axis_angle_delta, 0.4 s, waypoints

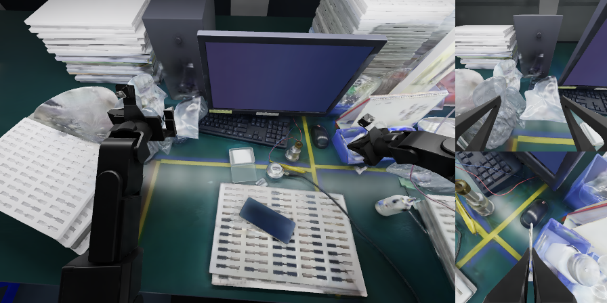R 529 -382 92, 52 25 -82, 61 -78 15, 4. L 556 223 238, 94 -3 -33, -3 -100 0, 99. Base. Camera 219 24 606, 50 0 -87, -1 -100 -1

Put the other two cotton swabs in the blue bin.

right position: -0.6 -3.4 0.3; rotation: 0.30 -0.20 -0.93 26.0; gripper: 0.0
left position: 0.0 0.0 0.0; rotation: 0.62 0.35 0.70 0.3
base: 0.0 0.0 0.0
